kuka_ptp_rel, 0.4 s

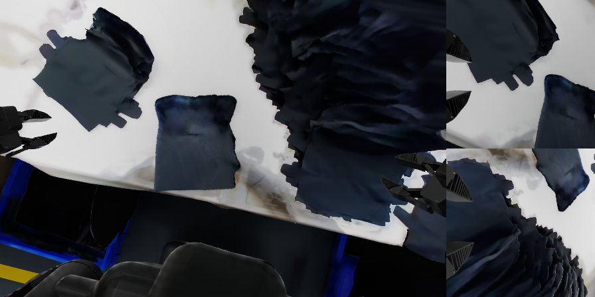R joints 12 -53 -33 -136 -5 54 86, 374 -334 224, 36 53 -76, 89 -45 11, 50. L joints 64 53 72 -127 18 26 -66, 311 476 180, 45 -31 -84, -82 -52 -25, 36. Camera 161 6 992, 23 5 -97, 22 -98 0

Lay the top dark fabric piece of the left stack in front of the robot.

R: PTP_REL {A1 -23.30, A2 -13.97, A3 31.79, A4 6.70, A5 -6.73, A6 -12.22, A7 -1.02}
R: GRIP(49.7)
L: PTP_REL {A1 4.52, A2 12.86, A3 -3.40, A4 10.96, A5 -12.67, A6 -15.46, A7 -2.07}
L: GRIP(36.3)
